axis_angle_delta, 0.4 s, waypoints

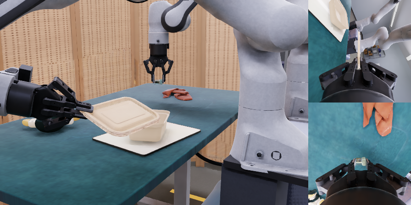R 566 -123 121, -1 1 -100, -86 -52 0, 33. L 298 575 160, -68 -69 -25, -35 1 94, 8. Camera -232 1062 340, 56 -80 -22, -82 -57 0

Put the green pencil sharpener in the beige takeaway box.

right position: -5.1 8.5 0.4; rotation: 0.00 -0.02 1.00 26.8; gripper: 0.0
left rotation: 0.59 -0.35 0.73 0.1; gripper: 0.0
